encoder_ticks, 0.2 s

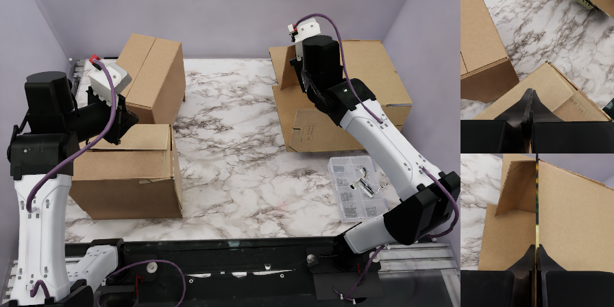R joints 26 82 85 -30 30 -13, 403 -211 314, 91 -11 -41, 7 -91 41, 3. L joints 1 57 79 -53 38 19, 246 219 346, 69 -59 -42, -65 -76 0, 0. Camera -193 53 933, 50 -6 -86, -5 -100 4
2341,2985,3011,1712,2392,1904,3,2057,2694,2952,1440,2476,2269,0

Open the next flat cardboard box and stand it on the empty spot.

2348,2897,2961,1657,2351,1972,0,2057,2694,2952,1440,2476,2269,0
